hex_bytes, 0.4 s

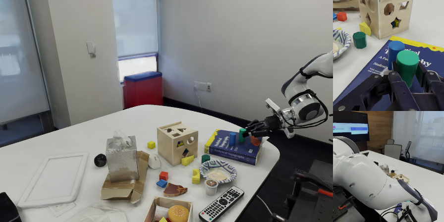R 360 497 962, -93 37 5, 5 -1 100, 30. Camera 599, -1 36 93, 100 2 0

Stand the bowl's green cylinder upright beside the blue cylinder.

7F87F981380680B813FFD
